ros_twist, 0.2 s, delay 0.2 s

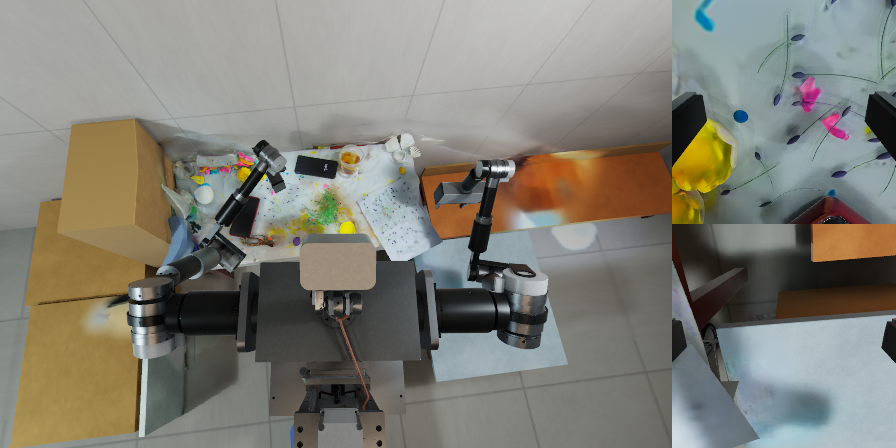R 388 -413 75, -1 -1 -100, 2 -100 1, 82. L 510 233 49, 11 5 -99, -87 -47 -12, 66. Camera -40 8 1227, 30 -1 -95, -1 -100 0

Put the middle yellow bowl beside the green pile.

right_twist: {linear: {x: 0.000, y: 0.000, z: 0.000}, angular: {x: 0.00, y: 0.00, z: 0.00}}
right_gripper: {position: 0.082}
left_twist: {linear: {x: 0.004, y: 0.007, z: -0.001}, angular: {x: -0.01, y: -0.01, z: -0.01}}
left_gripper: {position: 0.066}
